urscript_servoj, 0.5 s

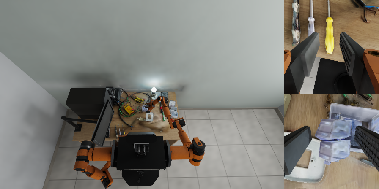R joints 147 -93 -106 -33 35 84 -85, 560 -71 57, 1 41 -91, 100 7 5, 62. L joints 102 101 -36 -113 39 99 -53, 250 184 97, 41 9 -91, 22 -98 1, 30. Camera -101 5 1530, 52 -2 -86, -2 -100 1
servoj([2.5689, -1.6262, -1.8546, -0.5691, 0.6148, 1.4611, -1.4840]) # right
rq_move(39) # right
servoj([1.7765, 1.7667, -0.6302, -1.9687, 0.6747, 1.7294, -0.9176]) # left
rq_move(149) # left

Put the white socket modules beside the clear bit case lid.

servoj([2.5773, -1.6237, -1.8523, -0.5687, 0.6183, 1.4688, -1.4864]) # right
rq_move(202) # right
servoj([1.7830, 1.7595, -0.6287, -1.9637, 0.6767, 1.7190, -0.9247]) # left
rq_move(143) # left
